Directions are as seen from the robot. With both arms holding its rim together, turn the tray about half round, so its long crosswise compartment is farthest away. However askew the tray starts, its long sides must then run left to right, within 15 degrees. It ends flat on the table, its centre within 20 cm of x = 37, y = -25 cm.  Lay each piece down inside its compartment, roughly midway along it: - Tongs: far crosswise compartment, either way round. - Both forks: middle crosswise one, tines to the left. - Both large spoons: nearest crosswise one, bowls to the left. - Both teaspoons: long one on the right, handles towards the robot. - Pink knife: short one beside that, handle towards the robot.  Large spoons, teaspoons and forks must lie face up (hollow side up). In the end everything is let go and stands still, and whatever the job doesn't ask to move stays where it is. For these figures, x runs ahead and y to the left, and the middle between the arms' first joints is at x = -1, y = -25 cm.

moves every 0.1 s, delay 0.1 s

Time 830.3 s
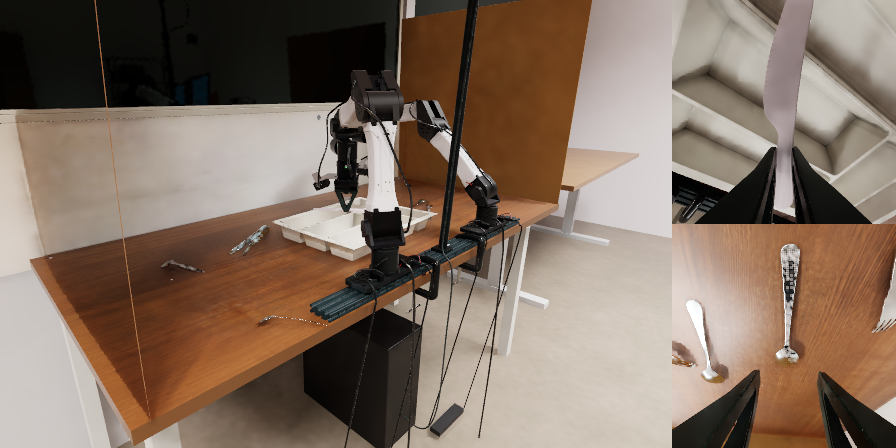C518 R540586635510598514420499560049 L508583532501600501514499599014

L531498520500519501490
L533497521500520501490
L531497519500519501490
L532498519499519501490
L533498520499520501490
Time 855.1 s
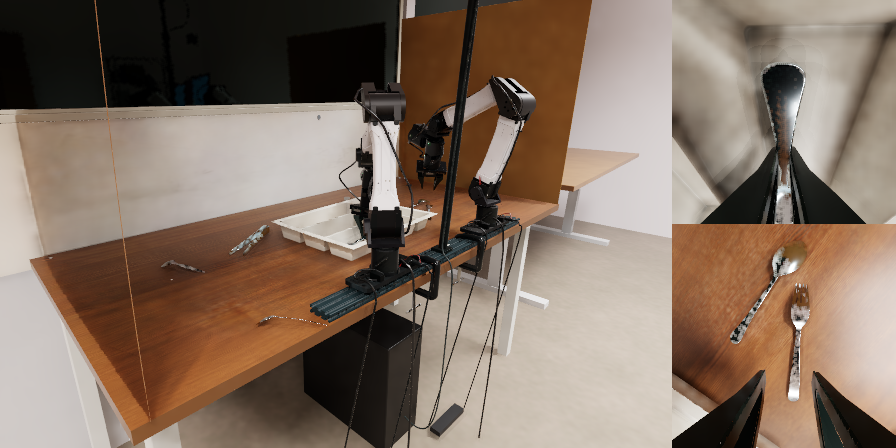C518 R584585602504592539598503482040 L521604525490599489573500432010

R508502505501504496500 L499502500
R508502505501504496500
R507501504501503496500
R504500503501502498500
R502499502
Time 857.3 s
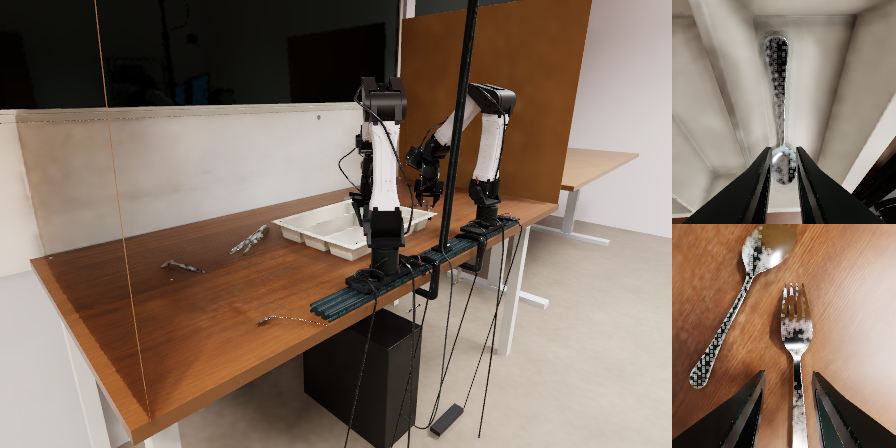C518 R586604608510590542596502472040 L520593524488598484573498432022

R506512491497497498500 L503474509507500499500
R505511492497497498500 L504475507505500499500
R505511491497497498500 L504474508506500499500
R505511491497497498500 L504475509506500499500
R505511491497497498500 L504476507506500499500
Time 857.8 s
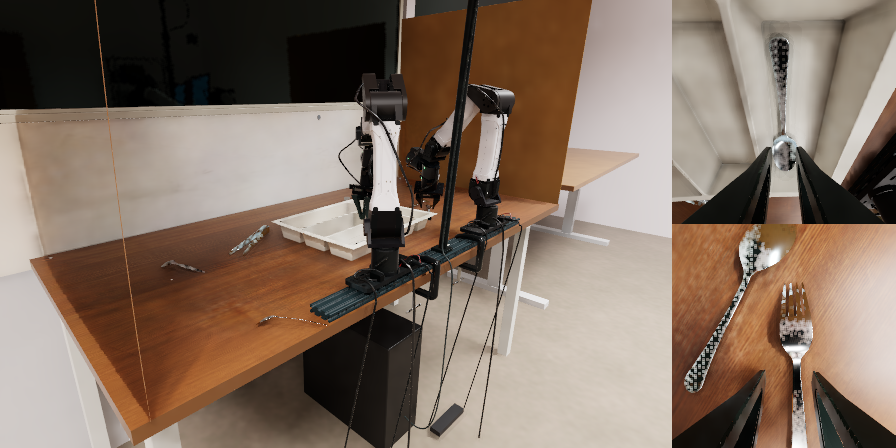C518 R587605609510590542596502472040 L520588525488598485573498432022

R505512491497498498500 L504476507506500499500
R505512491497498498500 L504476507506500499500
R505511491497498498500 L504478507506500499500
R505509491497498498500 L504481507506500499500
R505509491497498498500 L504484506506500499500
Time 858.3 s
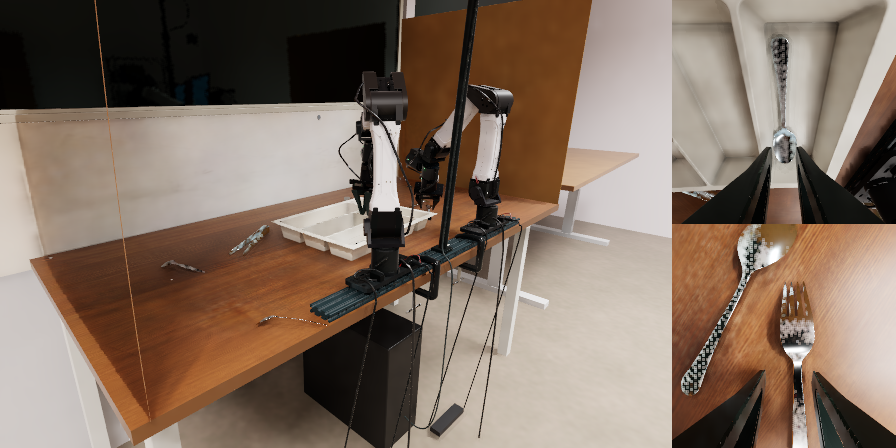C518 R586606609510590541596502472040 L520585525488598485573498432022

R505509491497498498500 L504484506505500499500
R505508491497498498500 L504484506505500499500
R504507492498498499500 L503487506505500499500
R502504495 L503493503
R500502497 L502498501
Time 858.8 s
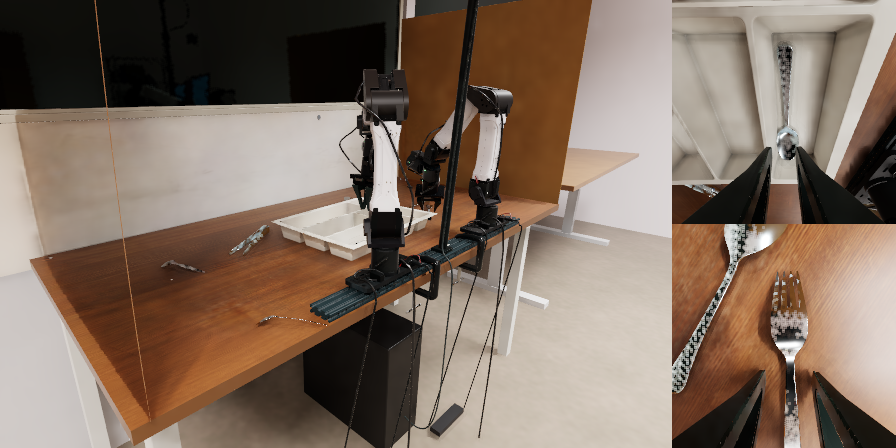C518 R588608607512591540596499473040 L520581526488599490573502432022

L502500500
hold
hold
hold
hold
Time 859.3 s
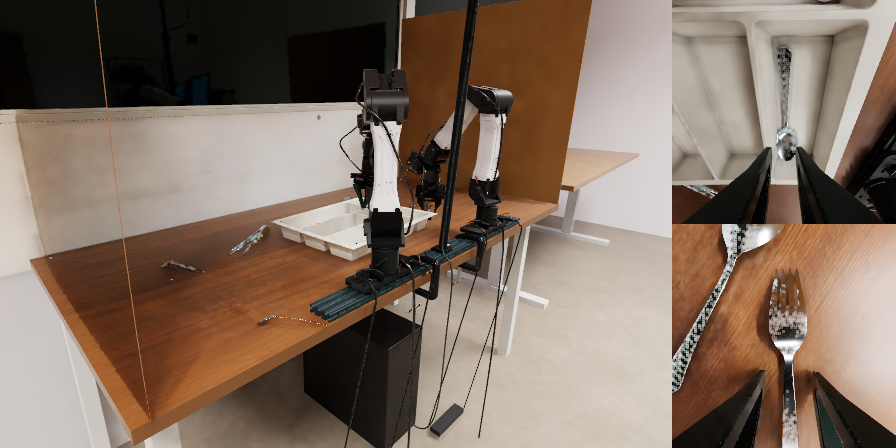C518 R588608607512591540596499473040 L521581526489599490573501432022

R499500499499499500460 L500500500500500500540
R499500499499499500460 L500500500500500500540
R501500499500500500484 L500500500500500500518
R501500499499500499492
R501500499499500500492
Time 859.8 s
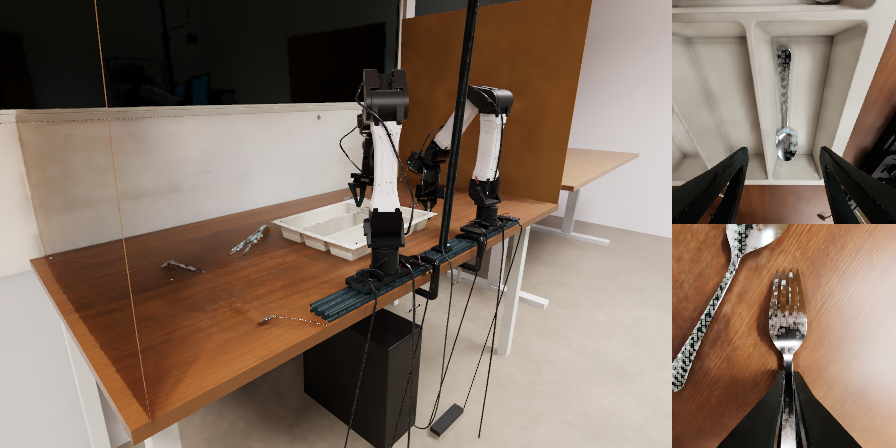C518 R587608607511591540597500474009 L521581526489599490573501432061

R501500499500500500492
R500487500 L500496500507500497500
R501475499 L500492500514500493500
R496460501501500502492 L500490497517500491500
R487449510503500505492 L499494493515501490500
R482445515506501507492 L500500492512501491500
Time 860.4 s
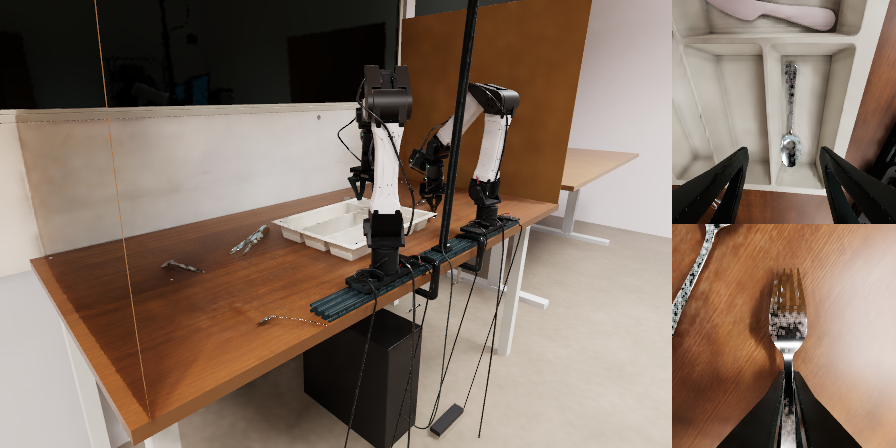C518 R591603601515594532597493475009 L521576528495600507574509434061

R476451507502501509492 L501502492510502491500
R472456497497501510492 L501502493511502491500
R467459492495502512492 L501501494511502491500
R462463489494502514492 L501500494512502491500
R459466485492503515492 L502500495514502490500
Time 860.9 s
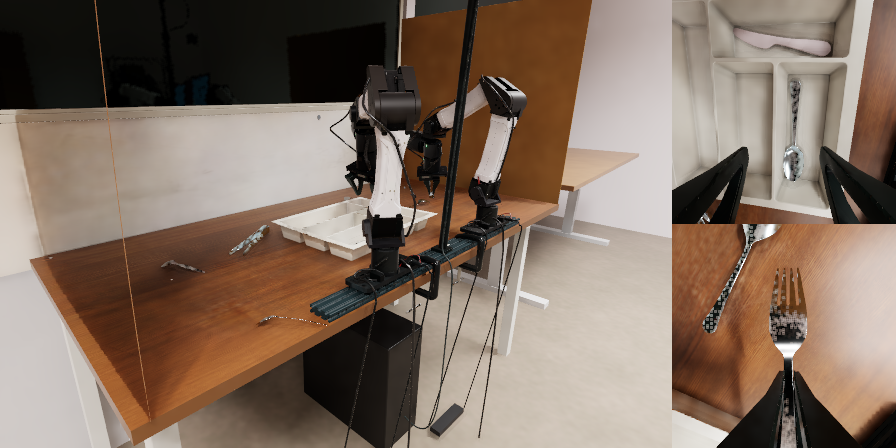C518 R586588597511597522597495477009 L521572527505596528576514436061

R463472486493503514492 L502501494512502491500
R462476484491503514492 L503501494512503490500
R461480480488503513492 L503500495514503490500
R464483483490503512492 L504502495511503491500
R463483481489503513492 L505501495512503490500
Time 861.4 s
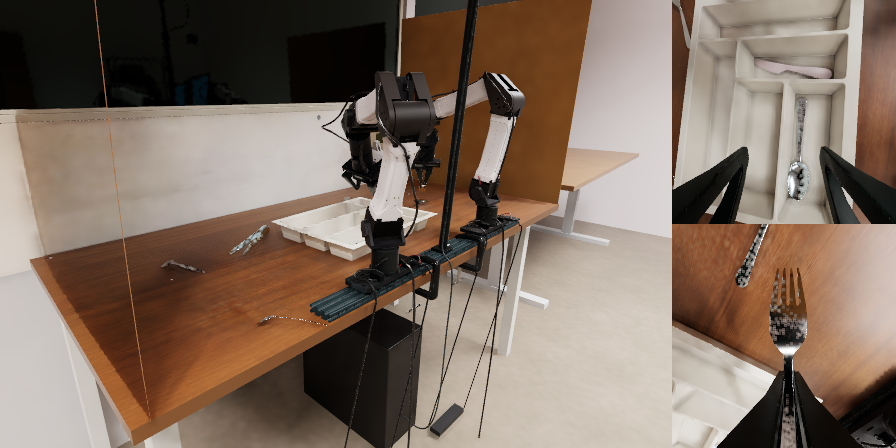C518 R575581587499600506597503477009 L520568526515586549578520441061

R462482477486503513492 L504501496514503489500
R465483481488502511492 L504503495511502491500
R463483479487502512492 L506501496512503490500
R462481476486502512492 L505500497514503489500
R466482479487502511492 L504502496512503490500
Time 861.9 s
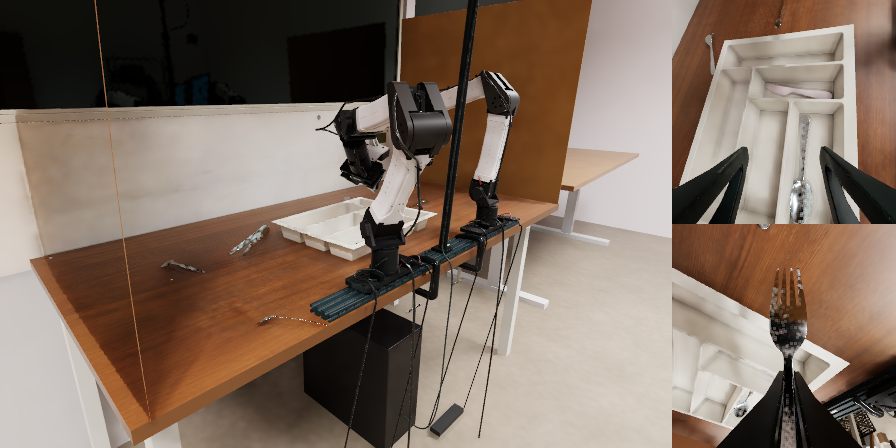C518 R565577578488599489596509475009 L520564526523572565580524445061

R464481477486502511492 L506501495512503490500
R462481474485502512492 L506499496514503489500
R465482477487502511492 L505501496512503490500
R465481475485502511492 L506501496512503488500
R463479473483502511492 L506500496514503487500
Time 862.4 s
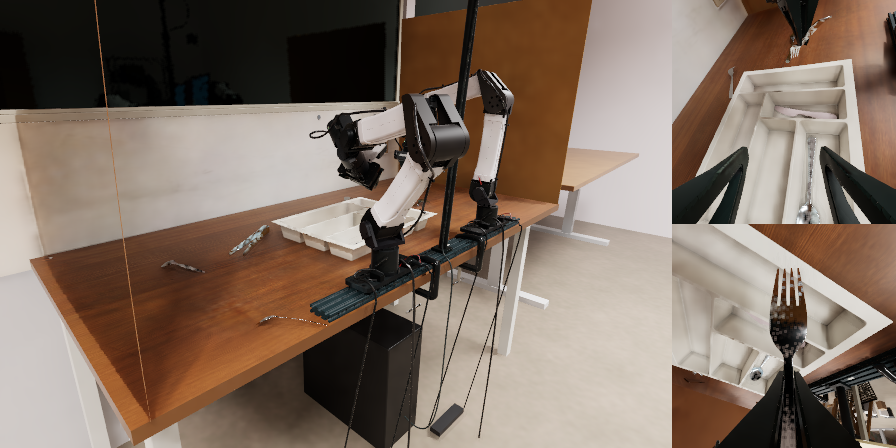C518 R554573567478593471595514473009 L520560526529554579582529450061

R466481476485502510492 L505502495511502488500
R465479474484502511492 L506501494511502487500
R463478472483501512492 L505500495512502486500
R465479476485501511492 L505503494509502486500
R464478474484501511492 L506505493508502485500
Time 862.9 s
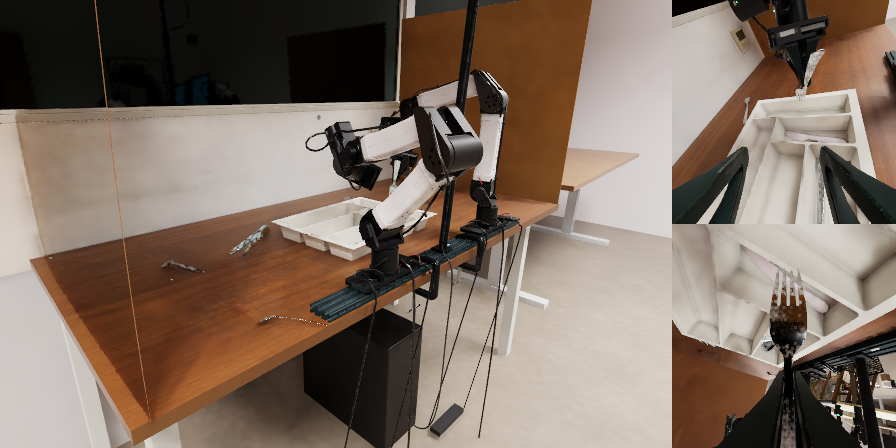C518 R545569557470583453594517470009 L520555526534530589584533457061

R462476472482501511492 L505504494509502485500
R466478475484501510492 L504507494506502486500
R466477472482501510492 L503510494503502485500
R464475470481501511492 L502509495503501486500
R470478472482501509492 L501510495501500487500
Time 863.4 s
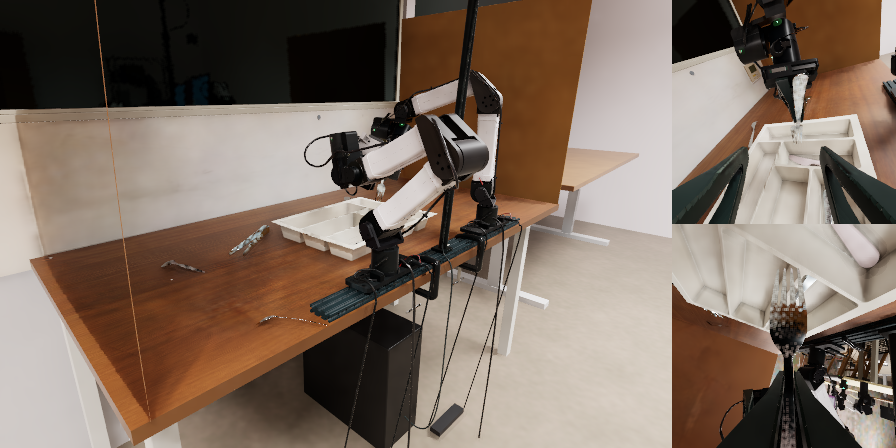C518 R533565547460570440591523467009 L521551525539509592585536461061

R482483480486501504492 L501513497500500486500
R491489489491501500492 L499513499501500486500
R494493493494500500492 L504513512500499485500
R494495495496500501492 L508514522498499484500
R494494496497500501492 L505514521496497487500
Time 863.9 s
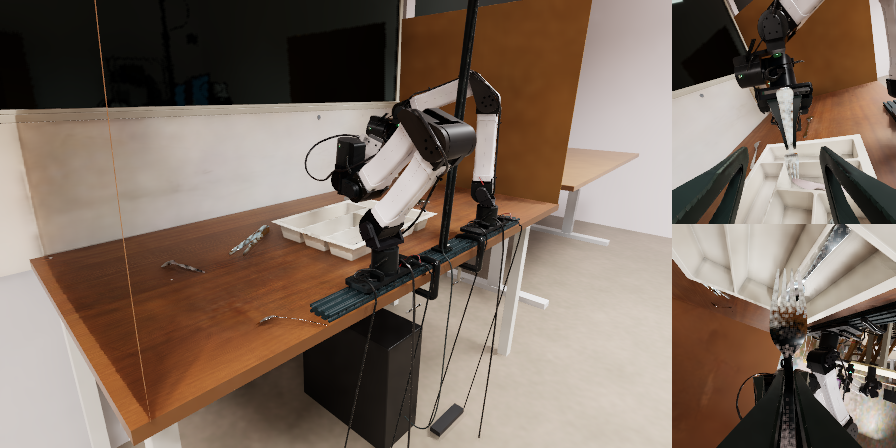C518 R529561542457561433590524463009 L524547526543493590585535462061

R494495496497500501492 L499515521494494490500
R494496497 L499510520496493494500
R495496499 L499506521498494497500
R497495500 L496501520500494498500
R497496501 L495499518500494499500
